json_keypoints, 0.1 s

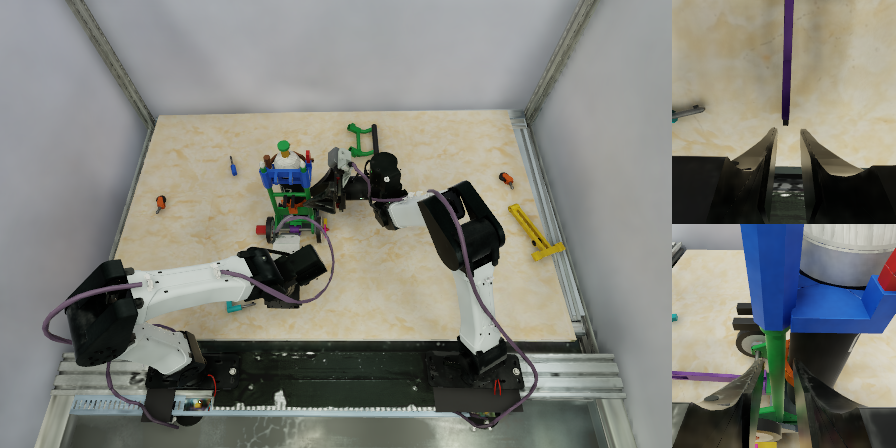R 373 55 136, 1 100 1, 100 -1 0, 23. L 153 101 49, 38 1 -92, -1 -100 -2, 20. Camera -158 -46 946, 49 4 -87, 1 -100 -4
{"right": {"points": [372.1, -64.7, 135.2, 351.6, 55.5, 135.9, 395.0, 55.1, 136.0]}, "left": {"points": [106.8, 99.8, 160.3, 152.4, 81.4, 49.1, 152.8, 121.0, 49.7]}}

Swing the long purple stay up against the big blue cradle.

{"right": {"points": [372.2, -64.7, 135.3, 352.2, 55.5, 136.0, 394.4, 55.1, 136.1]}, "left": {"points": [106.9, 99.8, 160.3, 152.5, 81.2, 49.1, 152.9, 121.1, 49.8]}}
